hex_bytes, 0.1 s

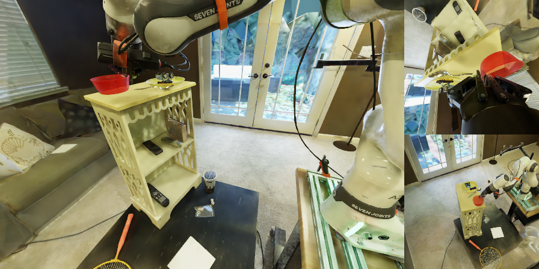R -262 94 552, -39 76 51, -90 -21 -38, 6. Camera 902, -2 52 86, 100 4 0

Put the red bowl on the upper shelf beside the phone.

800800800800800800FFC
